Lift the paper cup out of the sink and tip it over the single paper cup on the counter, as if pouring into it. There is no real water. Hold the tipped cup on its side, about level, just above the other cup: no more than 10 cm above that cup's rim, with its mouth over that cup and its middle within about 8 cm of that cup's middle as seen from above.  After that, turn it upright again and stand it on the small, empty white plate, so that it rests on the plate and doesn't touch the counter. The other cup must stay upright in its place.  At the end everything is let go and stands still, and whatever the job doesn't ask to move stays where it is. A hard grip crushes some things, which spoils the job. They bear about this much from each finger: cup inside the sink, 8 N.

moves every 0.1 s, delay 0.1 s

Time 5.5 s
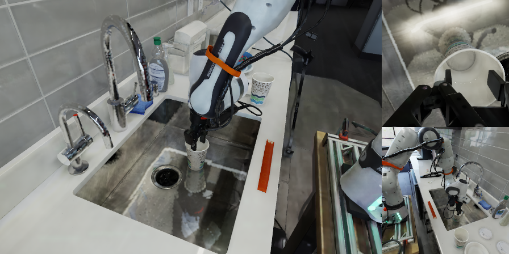C538 R515649415501600501437501422052e566491376

R499506503
R499506503
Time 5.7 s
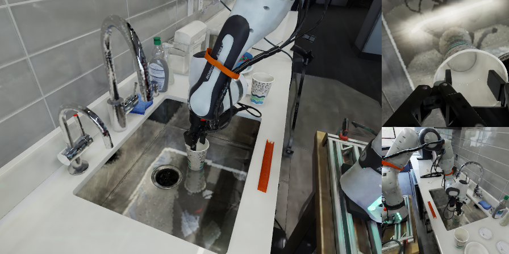C538 R515651416501600501437501422052e566492376

R500507502
R500507502
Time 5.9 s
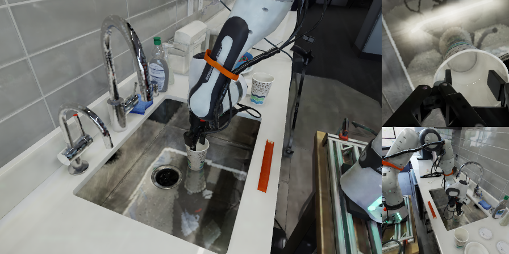C538 R515651416501600501437501422052e565493376

R500508502
R501507502
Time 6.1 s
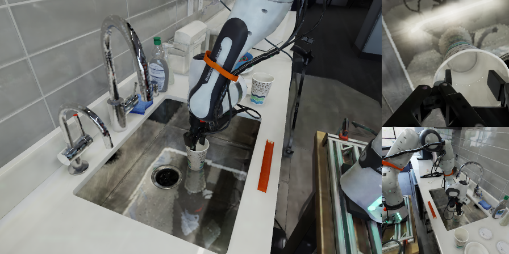C538 R515652416501600501437501423052e565493377

R501507502
R501507502
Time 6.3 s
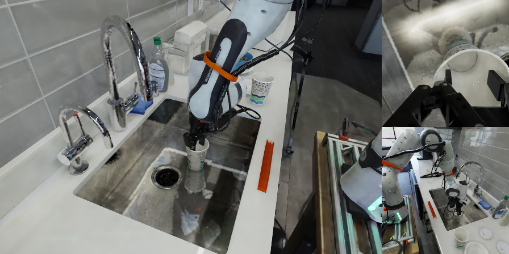C538 R515652416500600501437501423052e565493377

R501506501
R502505501
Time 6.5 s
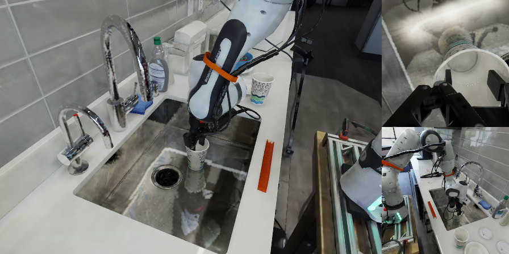C538 R515653416500600501437501423051e565494377

R502505501
R502505501
R502505501
R502504501
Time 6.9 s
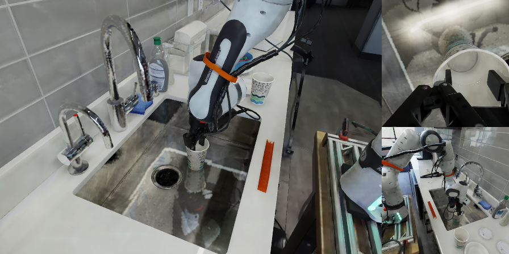C538 R514653416500600501437501423051e565494377

R502504501
R502503501
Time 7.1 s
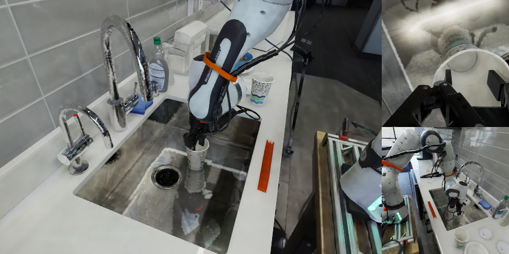C538 R514653416500600500437500422051e565494378

R502503501
R502503501
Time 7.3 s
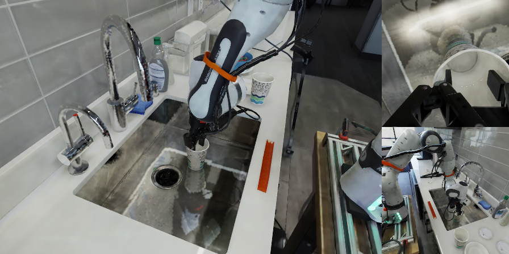C538 R514653416500600500438500422051e565494378

R502503501
R502502501
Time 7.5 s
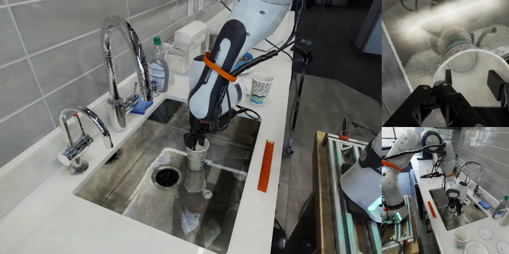C538 R514653416500600500438500422051e565494378

R502502501
R502502501
R502502501
R502502501
R502502501
R502502501
R502494501
R502486501
R503471502
R504455504
R506434508
R510417509500501499500
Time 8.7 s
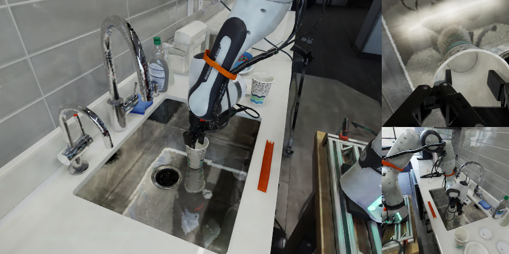C538 R514651418499600500438500422051e566492378

R512428504
R516425501
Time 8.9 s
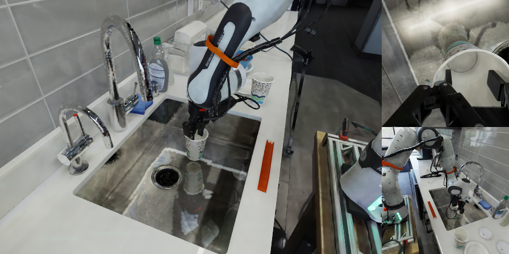C538 R513642421498600501438500422051e570488377

R519424499
R525420503499502498500
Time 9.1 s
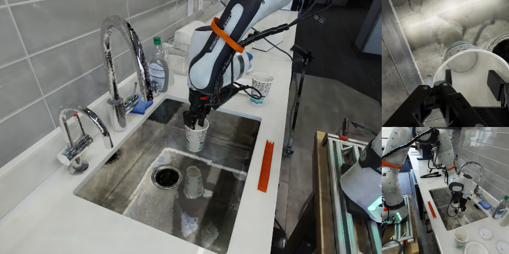C538 R513633423498600501438499421051e575482375

R530415506499504498500
R528433501499504498500
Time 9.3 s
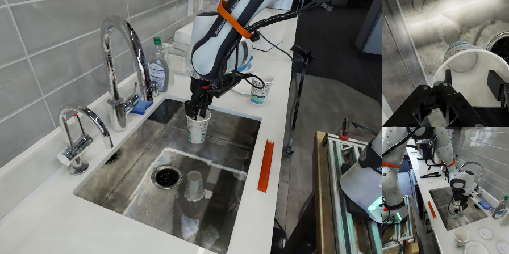C538 R515624426498600501439499421051e580478373

R535436501499504498500
R540439502499504498500
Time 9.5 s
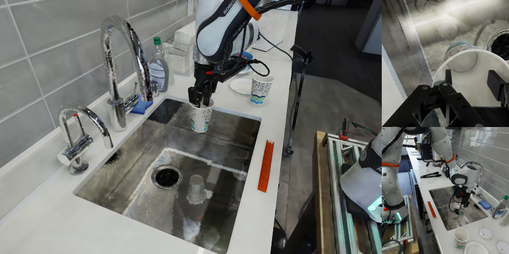C538 R517615429498600501438499422051e587473372

R550438507499505498500
R557436511499505499500
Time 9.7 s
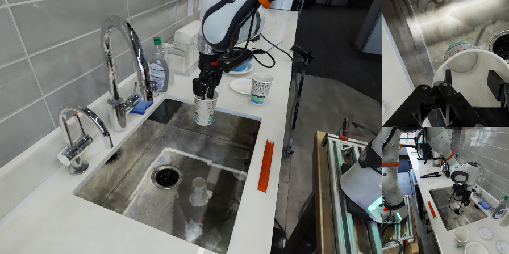C538 R521608431499600501438500422051e592470370

R563438513499506499500
R567441514499505499500
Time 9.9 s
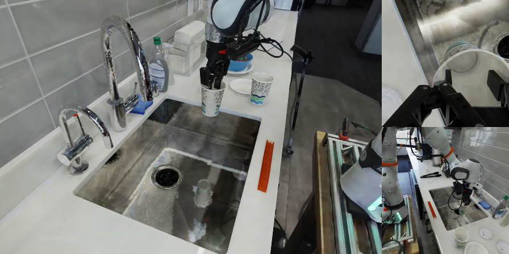C538 R527600436499600501436500423051e599467369

R569444513499504499500
R568447512499503500500
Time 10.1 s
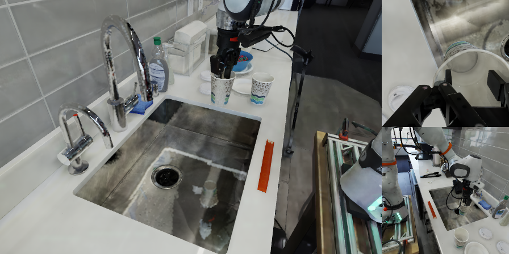C538 R536593441500600501434501425051e607465368

R568449511498503500500
R567450510498502500500
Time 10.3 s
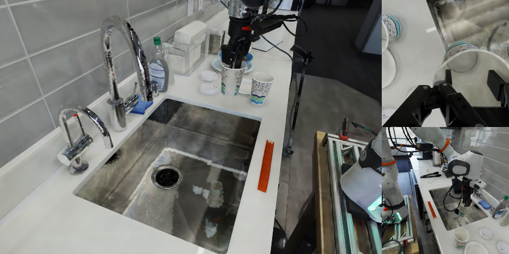C538 R544586445500600501433501426051e614463366

R549463502
R531476494
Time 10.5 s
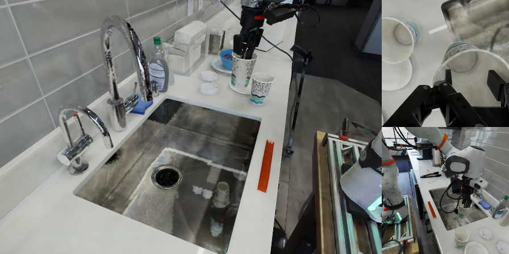C538 R553579449500600501432500427051e620462364

R516488487
R510495484
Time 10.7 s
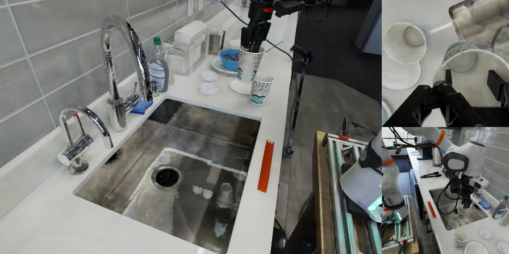C538 R556576451499600501431500427051e624462363

R509498484
R506496487
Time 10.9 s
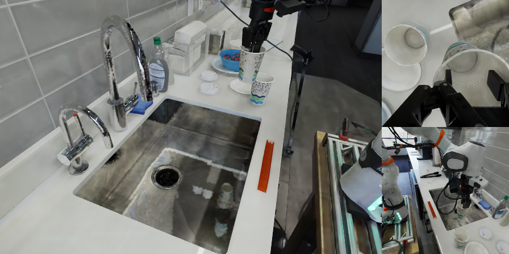C538 R558576450500600500432500427051e624462363

R503495490
R502495495
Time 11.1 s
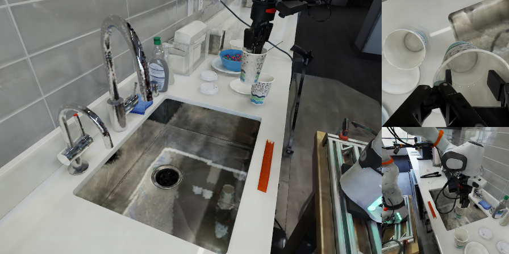C538 R558576448500600500433500426051e626462362

R501497498
hold
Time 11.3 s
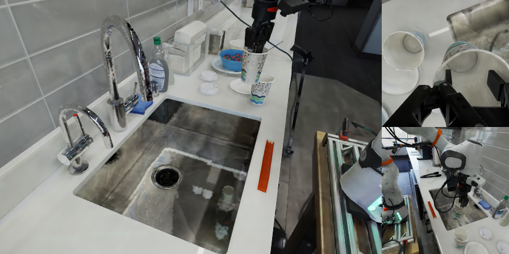C538 R559575447500600500433500426051e627462361

hold
R499502502
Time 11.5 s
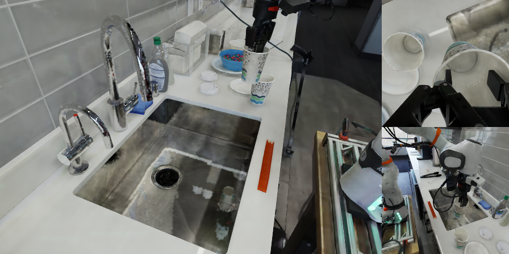C538 R559575447499600500432499427051e628461361

R499501502
R499501502
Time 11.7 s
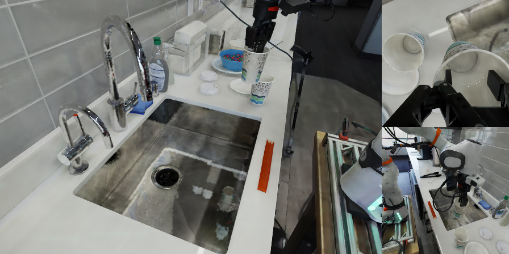C538 R559575446499600500432499427051e628462361

R499501502
R499501502
R499501502
R499501502
R499501503
R499501503
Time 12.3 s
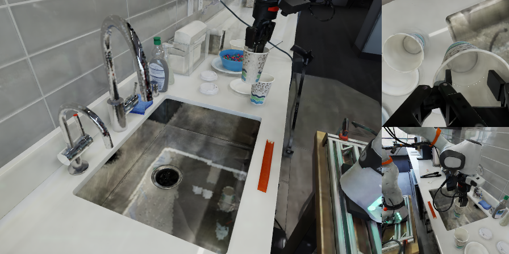C538 R559575446500600500432499427051e628462361

R499500503
R499499503
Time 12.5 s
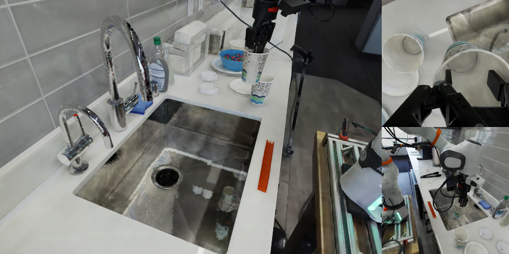C538 R559575446500600499432499427051e628462361

R499499503
R499499503
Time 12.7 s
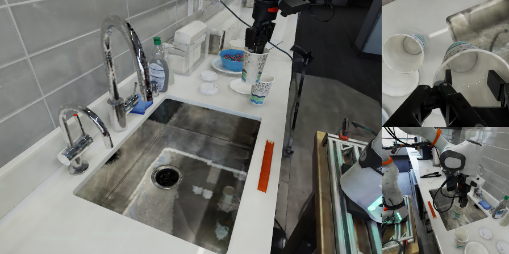C538 R559575447500600499432500427051e628462361

R499499502
hold
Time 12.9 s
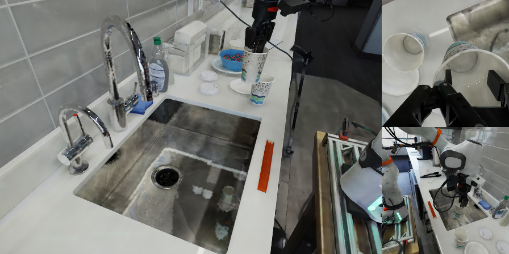C538 R559575447500600500432500427051e628462361

hold
hold
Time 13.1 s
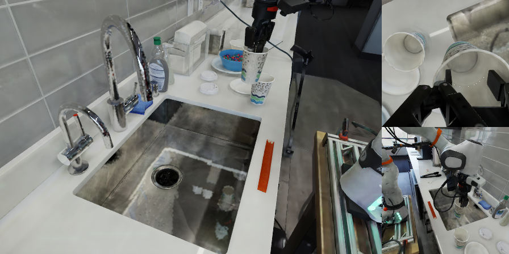C538 R559575447500600500432500427051e627462361

hold
R505499505504500496500
R511498511509500492500
R516498517514501487500
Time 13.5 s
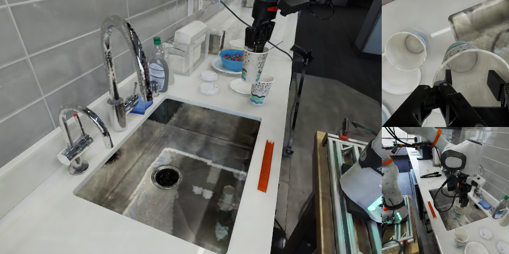C538 R560575448502600502432503427051e627462361

R519497521517501485500
R521498522519501483500
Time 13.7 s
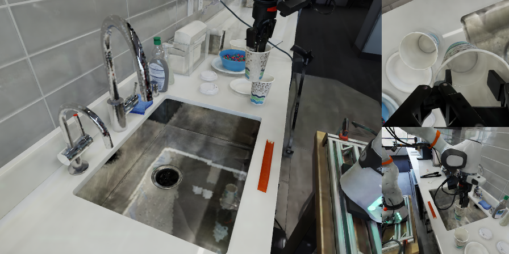C538 R562574451509599509433513427051e627461361

R522500523520501483500
R523503521520501482500
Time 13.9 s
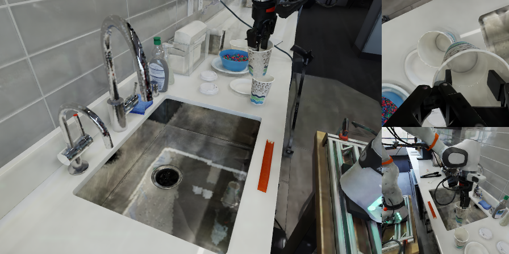C538 R565573455518596519434526429051e626461361

R523506519519500482500
R523508517519500482500
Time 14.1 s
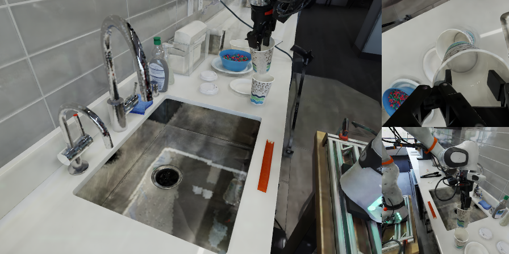C538 R568573459527592530438540433051e624461361

R523509515519501481500
R523510514519501481500
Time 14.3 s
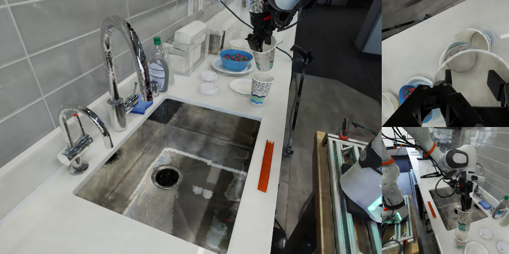C538 R571573463535585539442553438051e622462362

R522511513519501481500
R520513512519501481500
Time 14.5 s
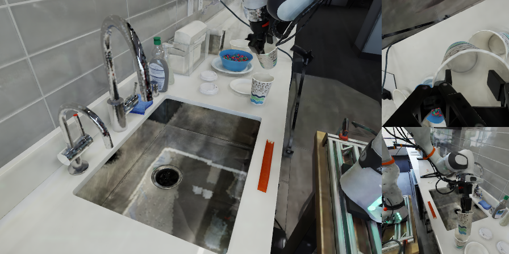C538 R574574466544576548448565444051e618462363

R519515511519501481500
R517517509519501481500
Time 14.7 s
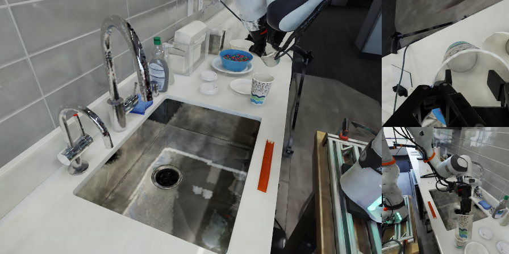C538 R576575469551566555455575452051e614463365

R515518508519500482500
R510514504513500487500
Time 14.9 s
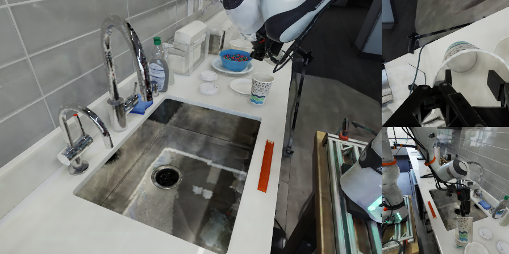C538 R579577471557555561462584460051e609464368

R506514502512500487500
R504511502512500488500
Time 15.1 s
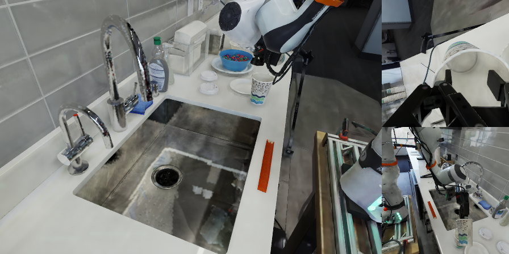C538 R581580472560546565468589467051e604466370

R503509502512500488500
R501510501513500487500
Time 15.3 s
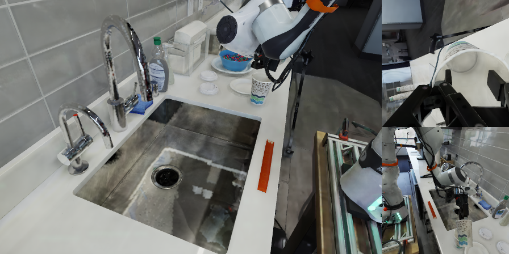C538 R582580472563538568474592472051e600467372

R501511501514500486500
R500510501513500487500
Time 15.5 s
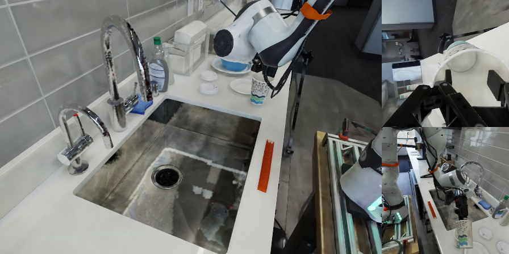C538 R582581473565530570479596479051e596470374

R500511500514500485500
R500510500516501483500
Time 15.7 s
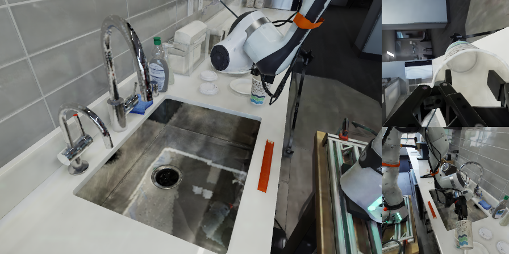C538 R582582473566520572486598486051e590473376

R500508500512501487500
R499508499507500491500
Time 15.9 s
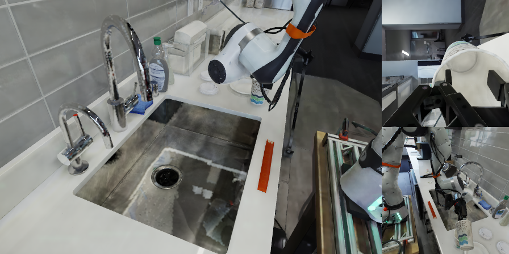C538 R583583473568509573493600494051e584476377

R499506499503500496500
hold
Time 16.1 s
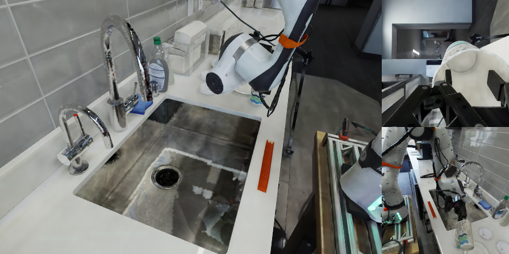C538 R582585473568503574498600498051e580480379

R502499499
R503499498
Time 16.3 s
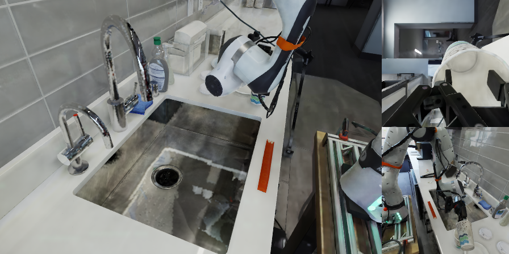C538 R581585473568502574498600499051e579481379

R503500497
R503501497
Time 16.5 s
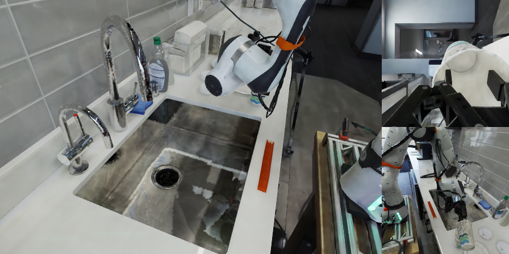C538 R581584473568502574498600499051e579481379

R503501497
R503501497
R503501497
R504501498
R504501498
